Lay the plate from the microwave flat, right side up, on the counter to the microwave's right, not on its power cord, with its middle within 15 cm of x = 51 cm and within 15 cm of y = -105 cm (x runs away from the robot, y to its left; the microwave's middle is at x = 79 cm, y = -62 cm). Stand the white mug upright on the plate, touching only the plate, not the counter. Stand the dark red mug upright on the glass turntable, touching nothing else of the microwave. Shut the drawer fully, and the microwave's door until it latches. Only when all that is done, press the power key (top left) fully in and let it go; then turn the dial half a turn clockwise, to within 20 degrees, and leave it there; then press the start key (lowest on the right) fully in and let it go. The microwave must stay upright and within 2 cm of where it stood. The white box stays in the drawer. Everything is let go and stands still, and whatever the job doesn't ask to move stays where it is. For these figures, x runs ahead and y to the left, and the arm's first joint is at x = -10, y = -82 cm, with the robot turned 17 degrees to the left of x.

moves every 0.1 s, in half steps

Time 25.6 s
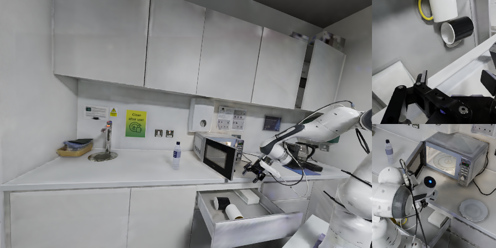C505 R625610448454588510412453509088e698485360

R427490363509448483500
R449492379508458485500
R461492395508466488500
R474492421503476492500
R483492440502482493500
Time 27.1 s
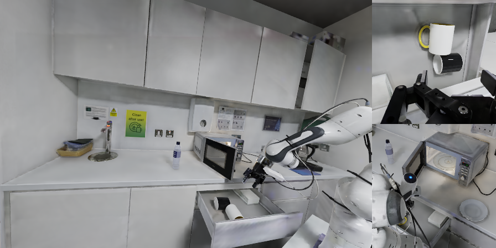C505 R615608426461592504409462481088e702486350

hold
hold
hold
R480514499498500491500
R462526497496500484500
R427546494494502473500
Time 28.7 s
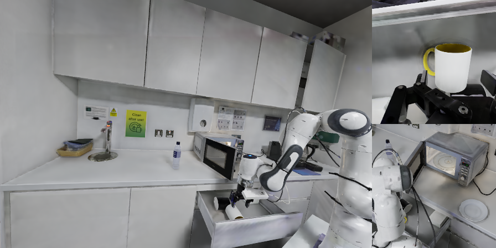C505 R601639415502600507401503488088e673490379

R483520496
R483512499
R483510499
R483510499
R483510499
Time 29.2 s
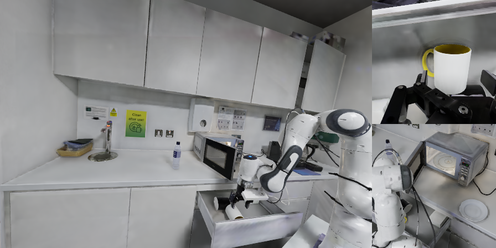C505 R600640414501600508401502489088e672490380

R487510498
R492510500
R494506500
R496502501
R496498501
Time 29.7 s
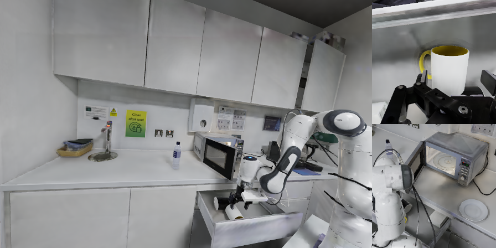C505 R599642414499600507401500489088e671491382

R497498503
hold
hold
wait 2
R501524501
R501548504
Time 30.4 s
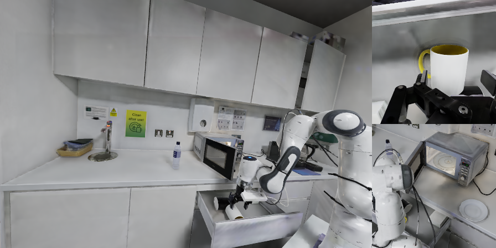C505 R599642415499600507401500488088e670492383

R500562506
R497570503
R493566501
R490560501
R490554501
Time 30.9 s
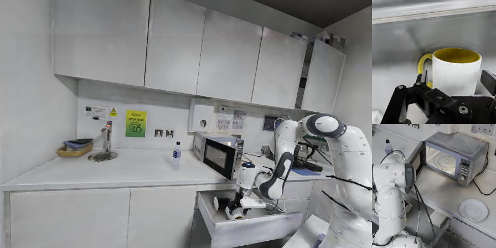C505 R600654416500600507401501487088e663497390

R491550502
R491544502
R493538501
R494526500
R493514498
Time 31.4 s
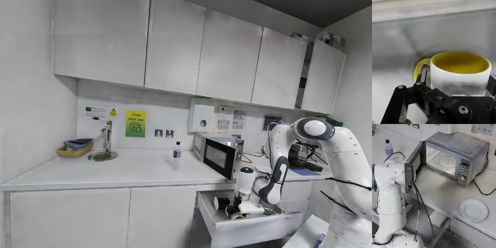C505 R600661416500600506401501487088e658501394

R494506500
R494500500
R496498498
R496498498
R497498497501502501460
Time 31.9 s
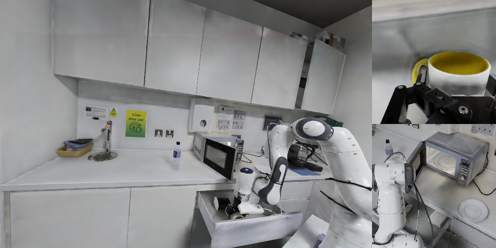C505 R599661416499600507401500488086e657502394

R499500499501500499460
R501500499501500499460
R501500499500500500460
R501500499500500500460
R501500499500500500460
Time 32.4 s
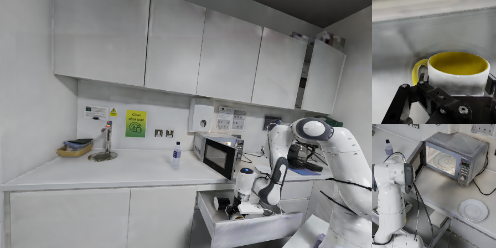C505 R599661416499600507401500488081e657502393

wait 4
R508478490
R515458484
R522436474
R533416468
R537414475
R542422484
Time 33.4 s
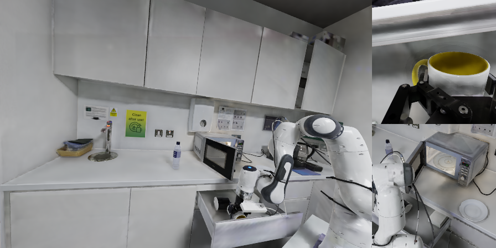C505 R599655411498600506401498489081e661498389

R537442493503498494490
R533460497503498494490
R525472501
R520480501
R518480502
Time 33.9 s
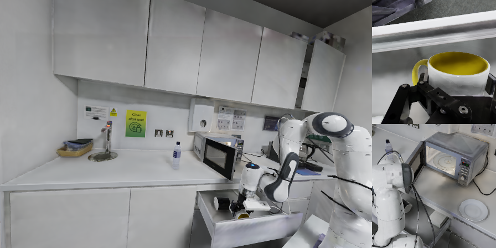C505 R602651411498600507401499489081e666494385

R515480502
R514480503
R510484502
R506490500
R503496497
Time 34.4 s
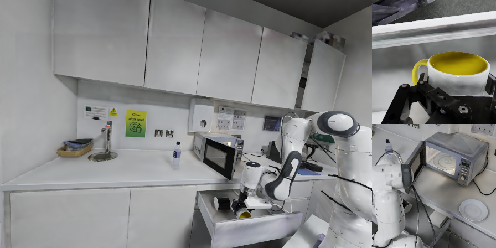C505 R604648411500600508401501488081e668493383

R499502499
R497504500e501504513
R497504500
R497504503
R497506503
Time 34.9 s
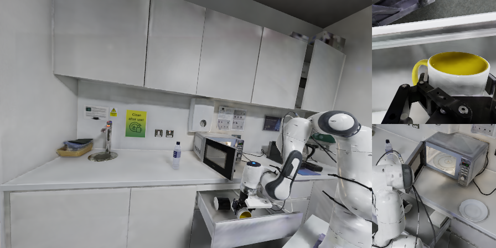C505 R604648411500600507401501488081e669492384

R496506501
R496506498
R494506497
R493504498
R493504501
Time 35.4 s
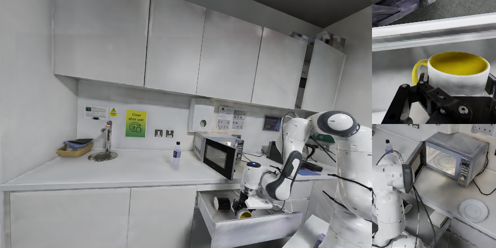C505 R604648410500600508401501488081e669493384

R494502503
R494500503
hold
hold
hold
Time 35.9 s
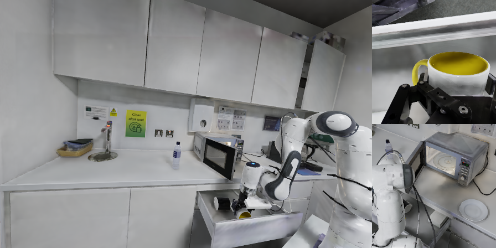C505 R603649411500600508401501488081e669493385

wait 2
R509486510500492497490
R520472522502484493490
R536446543502470485490
R550422558504458480490
R566400572504448475490
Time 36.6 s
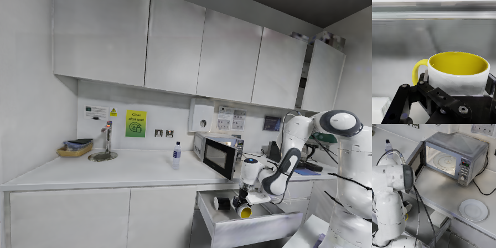C505 R607644417506600508404508474081e672491382

R581388577504440472490
R603402574500436467490
R617420566496436463490
R636452557491436460490
R650478552486438458490
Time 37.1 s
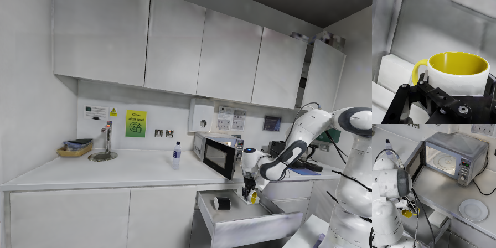C505 R627630431525596513425527440081e681487373

R659490550485440457490
R662492547484440455490
R654474544485442454490
R645454544488442451490
R633424542490442450490
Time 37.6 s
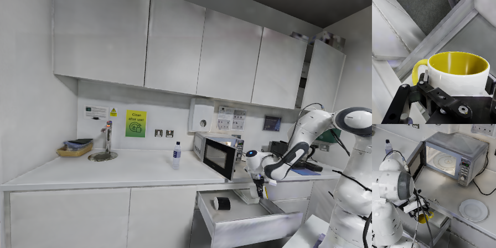C505 R655628442548586517462538416081e684486372

R624402541492444450490
R616380541494444449490
R613368541495444447490
R610370546498444448490
R607378552498444448490
